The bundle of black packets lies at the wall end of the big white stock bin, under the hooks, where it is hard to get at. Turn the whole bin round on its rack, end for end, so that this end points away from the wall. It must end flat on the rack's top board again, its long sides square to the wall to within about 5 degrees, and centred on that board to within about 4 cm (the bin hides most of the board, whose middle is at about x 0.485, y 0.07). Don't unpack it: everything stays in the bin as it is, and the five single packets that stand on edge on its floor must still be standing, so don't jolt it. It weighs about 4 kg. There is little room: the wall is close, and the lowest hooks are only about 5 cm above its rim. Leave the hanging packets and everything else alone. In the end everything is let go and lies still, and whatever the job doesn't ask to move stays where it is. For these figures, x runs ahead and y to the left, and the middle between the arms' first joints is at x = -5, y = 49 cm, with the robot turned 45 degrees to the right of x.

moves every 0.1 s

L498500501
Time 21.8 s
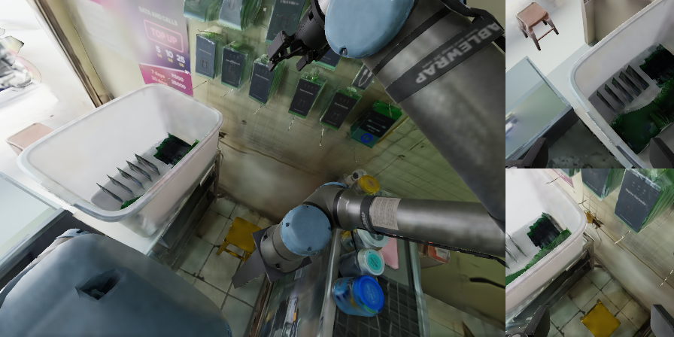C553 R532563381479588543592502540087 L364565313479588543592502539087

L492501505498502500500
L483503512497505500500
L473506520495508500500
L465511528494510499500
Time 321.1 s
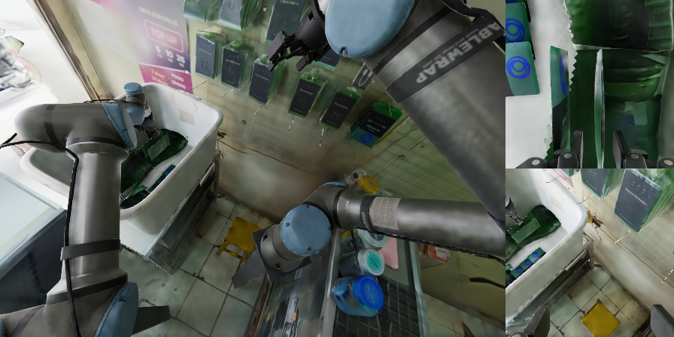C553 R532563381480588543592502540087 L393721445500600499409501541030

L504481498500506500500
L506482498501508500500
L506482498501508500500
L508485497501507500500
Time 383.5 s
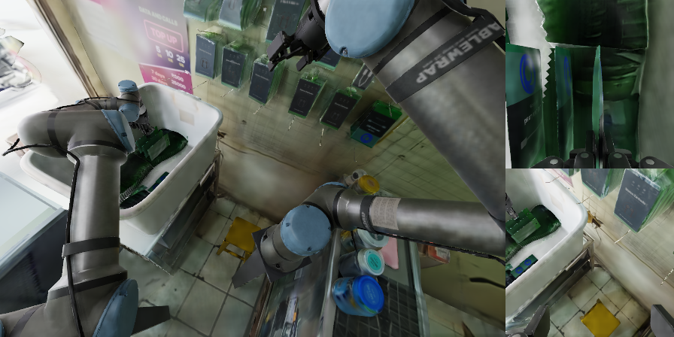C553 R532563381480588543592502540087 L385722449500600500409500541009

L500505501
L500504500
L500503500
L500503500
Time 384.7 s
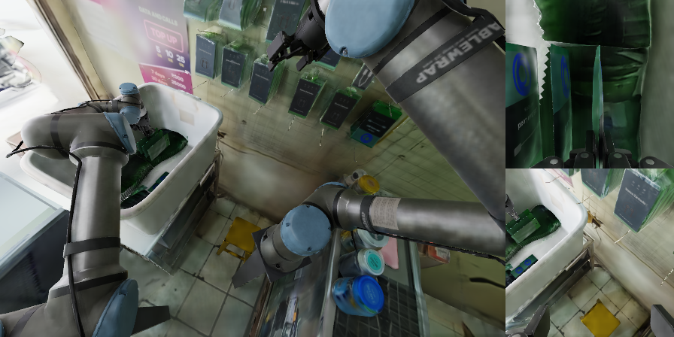C553 R532563381480588543592502540087 L385725449500600500409500541009

L500504500
L500503500
L500502500
L500502500
L500503500
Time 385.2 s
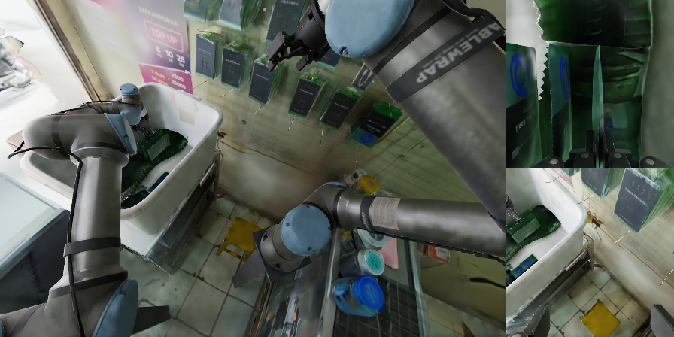C553 R532563381480588543592502540087 L385726449500600500409500541009

L500502500
hold
hold
hold
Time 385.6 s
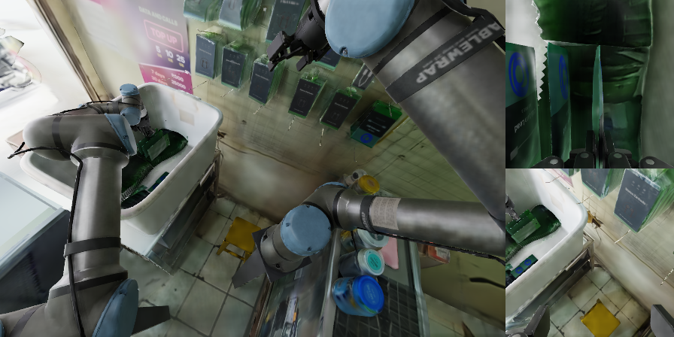C553 R532563381480588543592502540087 L385727449500600500409500541009

L501501500499500499514
hold
hold
L500500500501500500494
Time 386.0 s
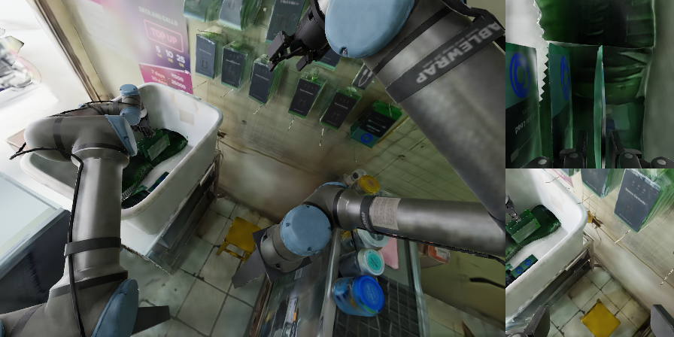C553 R532563381480588543592502540087 L385728449500600499409501541022

L499499500501500500490
L499498501500500500491
L499496502
hold
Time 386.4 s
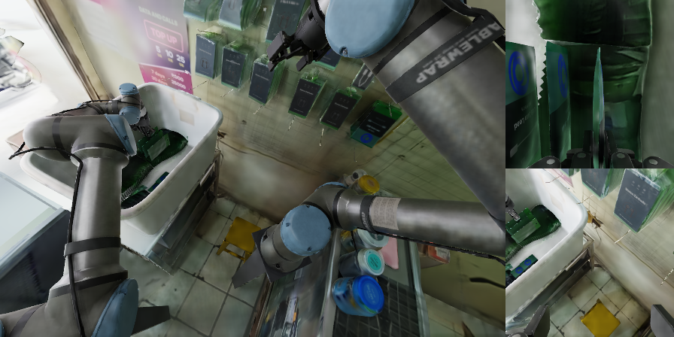C553 R532563381480588543592502540087 L385727449500600500409501541012

L501503498
hold
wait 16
L500500500500500500506
L500500500500500500506
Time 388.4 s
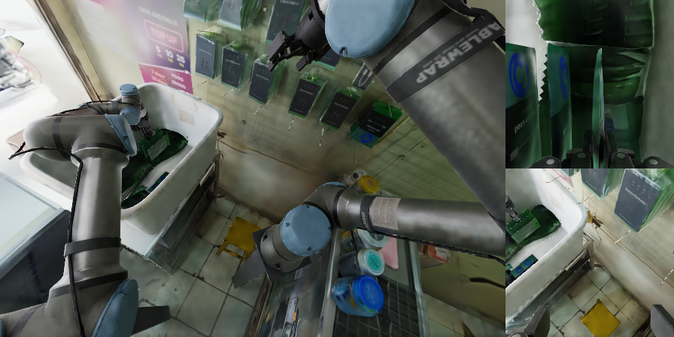C553 R532563381480588543592502540087 L385727449500600499409501541016

L500500500500500500506
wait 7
L500499500
L500498500
L500494500
L500490500
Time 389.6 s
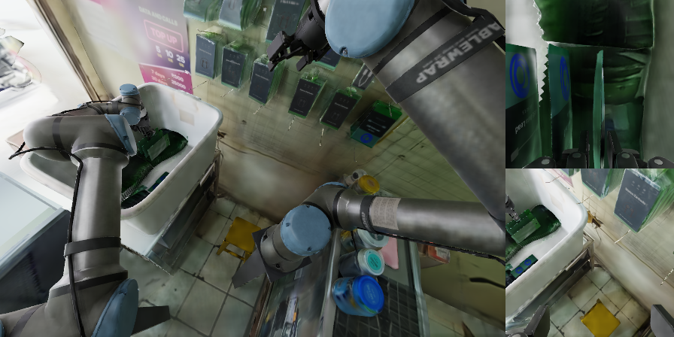C553 R532563381480588543592502540087 L385727449500600499409501541019

L500484501
L500481501
L500480501
L500485501
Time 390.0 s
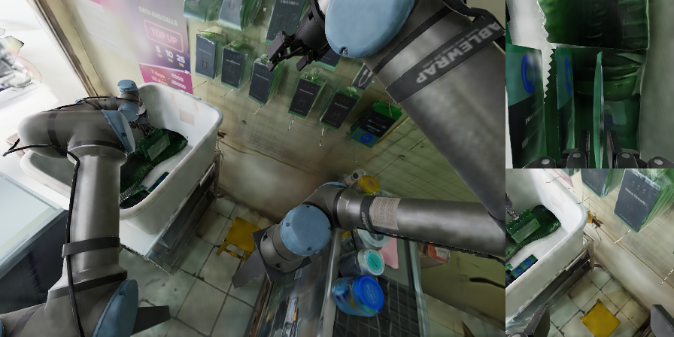C553 R532563381480588543592502540087 L385721449500600499409501541019

L502486499501502500500
L505485497501505500500
L507482496501507500500
L507482496500508500500
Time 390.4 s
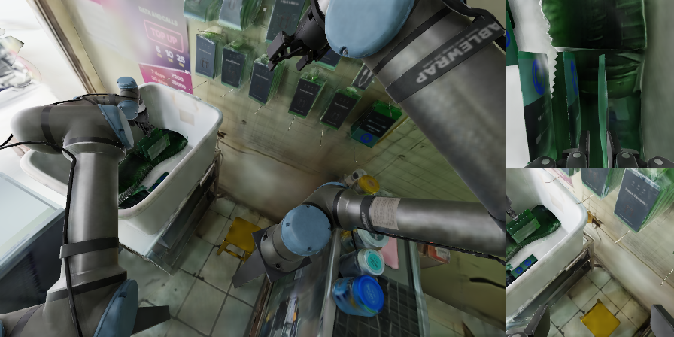C553 R532563381480588543592502540087 L387717448500600499411501546019

L505486497500506500500
L506488495500506500500
L509491493501506500500
L511490492501507500500
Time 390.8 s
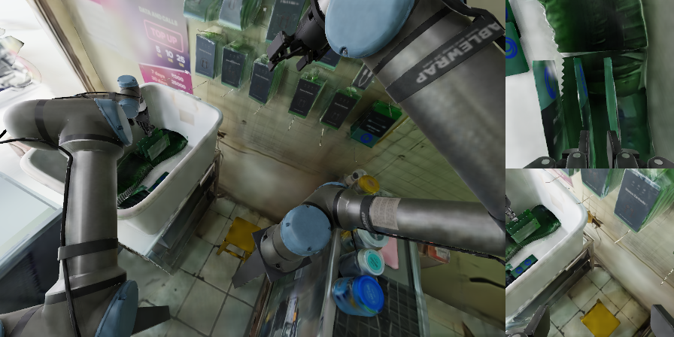C553 R532563381480588543592502540087 L389714445500600499415501553019

L511489492501507500500
L511489492500507500500
L511489492500507500500
L511491492501507500485
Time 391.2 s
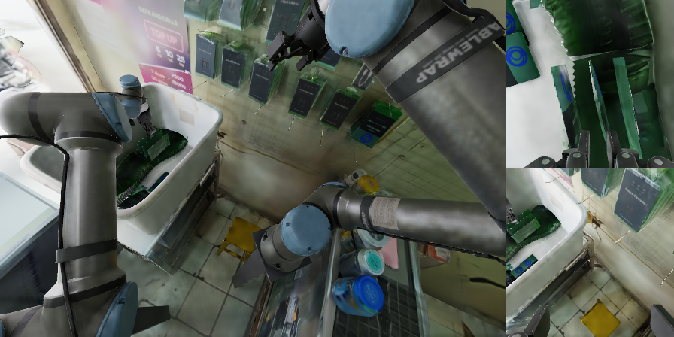C553 R532563381480588543592502540087 L393711442500600499420501560018

L511492491501507500485
L512493491501507500486
L512493491500507500500
L512493491501507500500
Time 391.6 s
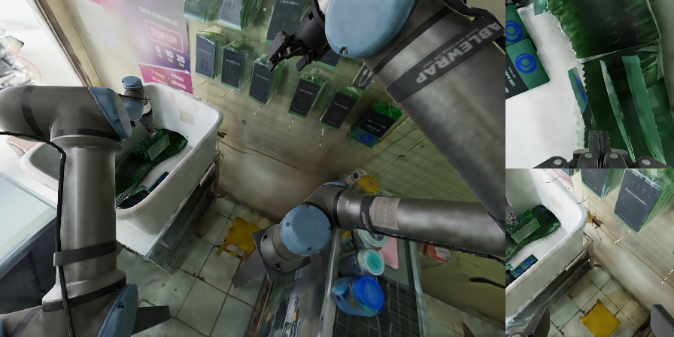C553 R532563381480588543592502540087 L398710438500600499426501567004

L512493491501507500500
L512494491501507500496
L513496490500507500514
L512497490500507500500
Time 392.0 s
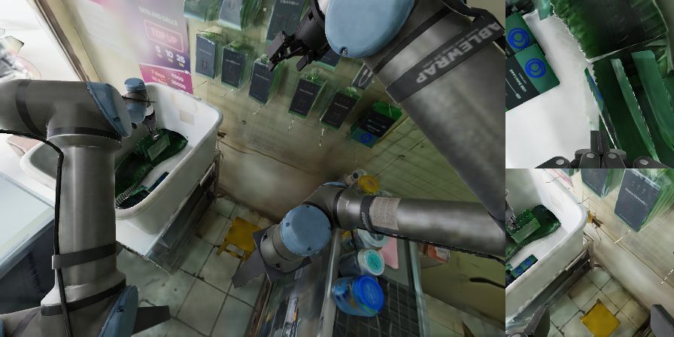C553 R532563381480588543592502540087 L402709434500600499432501574008

L512496490501507500500
L511496491501507500489
L512496490501507500486
L512498491500507500487
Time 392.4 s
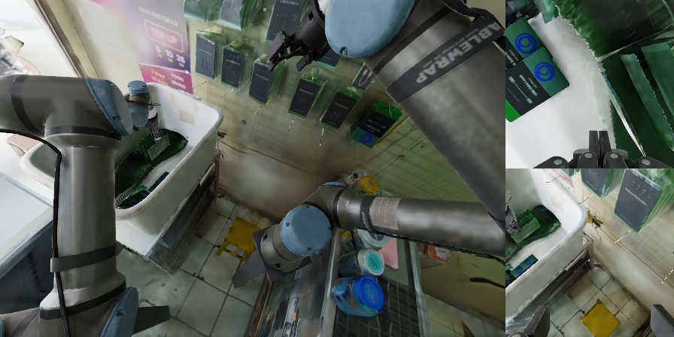C553 R532563381480588543592502540087 L407709430500600499439501579004

L512498490500507500500
L512499491500507500500
L512499490501508500500
L512500490501508500496
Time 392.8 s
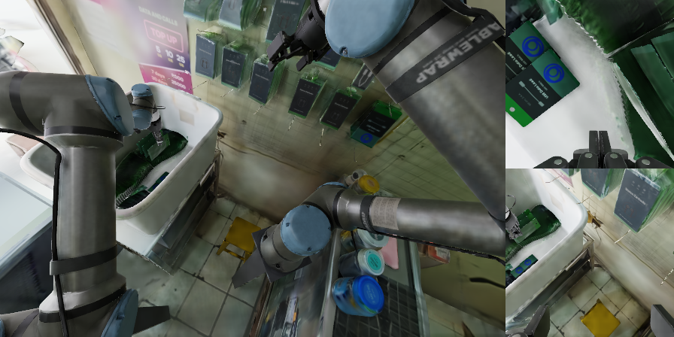C553 R532563381480588543592502540087 L411710426500600499447501585003

L512500490501507500514
L511501491500507500500
L511502491501507500500
L511503491501507500489
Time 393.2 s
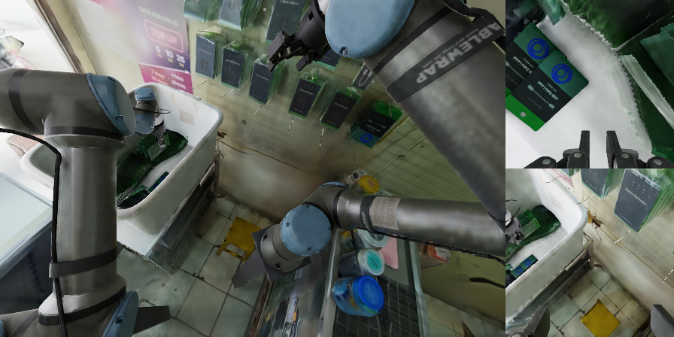C553 R532563381480588543592502540087 L415712422500600499455501589017

L511503491501507500486
L511503491500507500487
L511504491500507500500
L510505491500507500500
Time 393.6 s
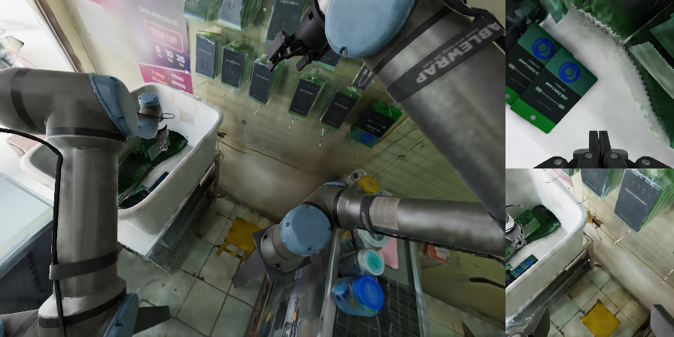C553 R532563381480588543592502540087 L419714418500600499463501593003

L509507492501507500500
L508508492501507500496
L508509493501507500514
L509509492500507500500
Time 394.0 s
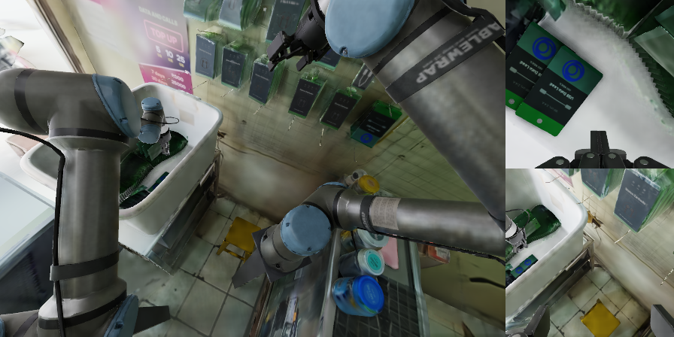C553 R532563381480588543592502540087 L422717416500600500471500596008

L509511491500507500500
L508512492500507500489
L506514493500507500486
L506515494500507500487
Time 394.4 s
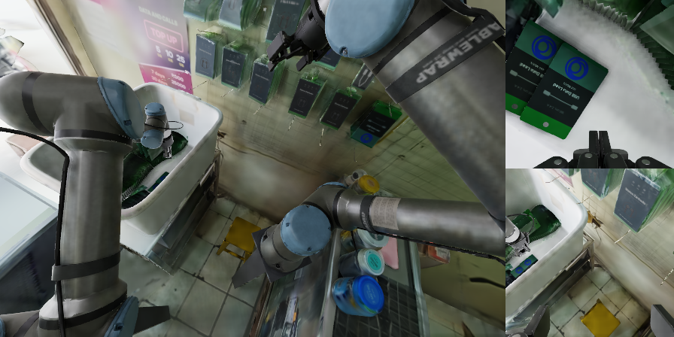C553 R532563381480588543592502540087 L425721413500600500479500598004

L506515493500507500500
L506515493500508500500
L505515493500507500500
L504515495500507500496
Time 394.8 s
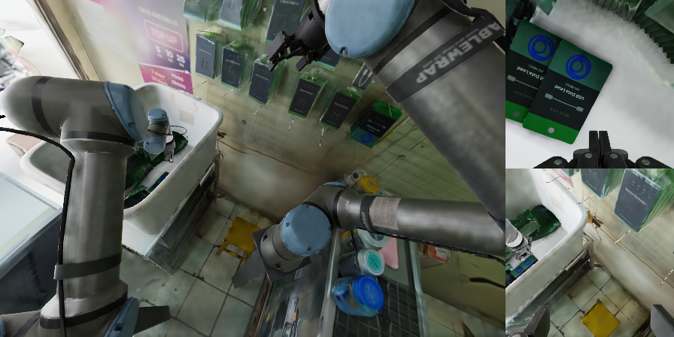C553 R532563381480588543592502540087 L427727411500600500489500599003

L503516496500507500514
L503516497500508500500
L503516498500507500500
L503515498500507500489
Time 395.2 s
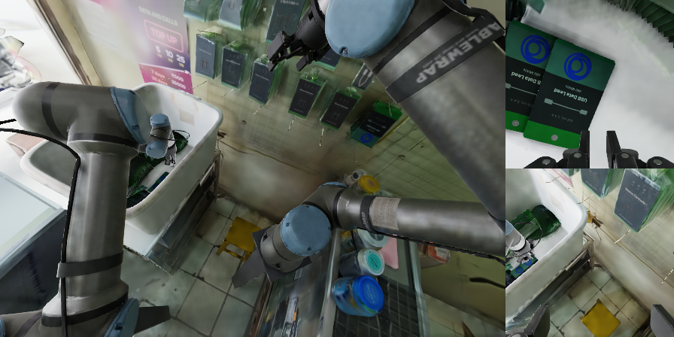C553 R532563381480588543592502540087 L428733410500600500498500600017

L503515497500507500486
L502515498500507500487
L502516499500507500500
L501516499500507500500
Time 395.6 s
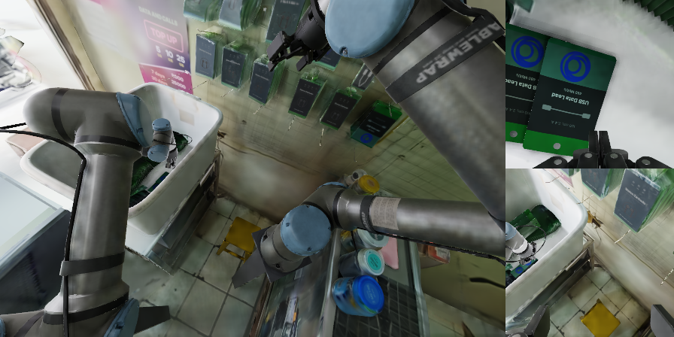C553 R532563381480588543592502540087 L429738409500600499506501600004

L501516499501507500500
L501516499501507500496
L501516500500507500514
L501515500500507500500
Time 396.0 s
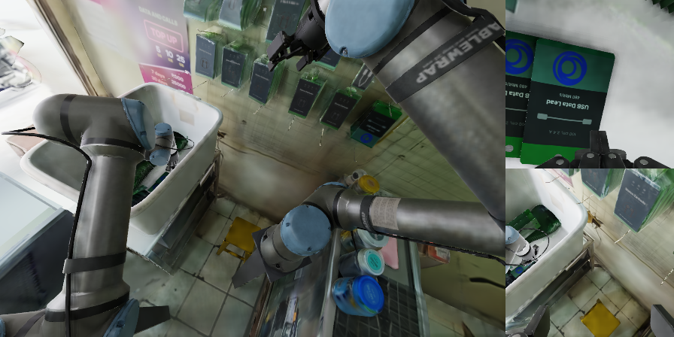C553 R532563381480588543592502540087 L429744408500600500515500599008

L500514500500506500500
L500513499500506500489
L500512500500505500486
L500511500500505500487
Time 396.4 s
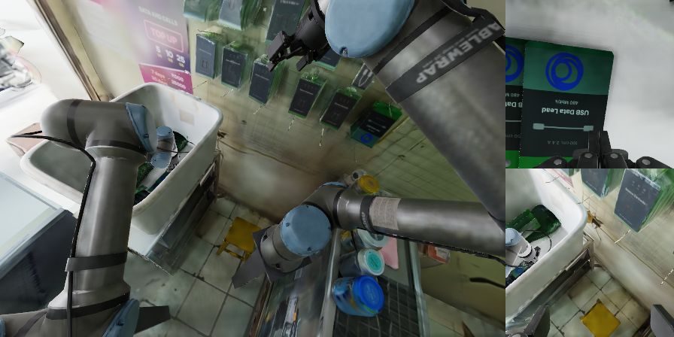C553 R532563381480588543592502540087 L430749408500600499522501597004

L500509501501504500500
L500508501500504500500
L500507500500503500500
L500507500500503500496
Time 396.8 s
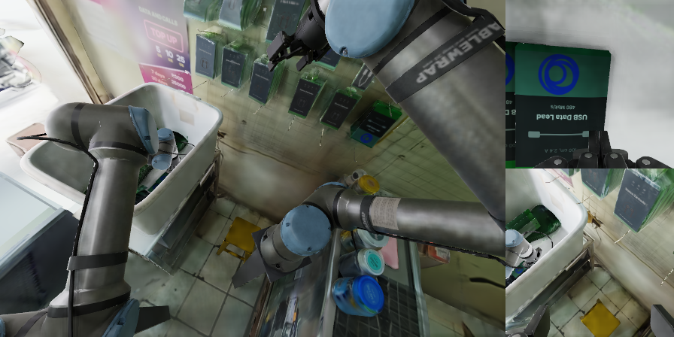C553 R532563381480588543592502540087 L430752408500600499527500596004

L500506500500503500514
L500506500
L500505500500502500500
L500505499500502500489
